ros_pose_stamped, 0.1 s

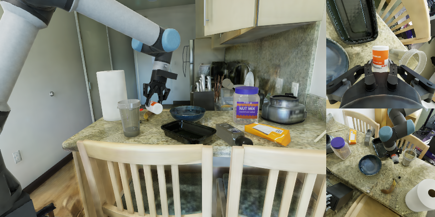R 605 -117 127, -26 16 -95, -81 50 31, 47. Camera -104 -578 331, 84 48 -26, 49 -87 -6
pose: {position: {x: 0.6052, y: -0.1168, z: 0.1268}, orientation: {x: 0.482, y: -0.862, z: -0.135, w: 0.077}}
gripper: {position: 0.0467}

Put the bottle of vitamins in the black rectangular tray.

pose: {position: {x: 0.6069, y: -0.1177, z: 0.1321}, orientation: {x: 0.483, y: -0.863, z: -0.131, w: 0.074}}
gripper: {position: 0.0064}
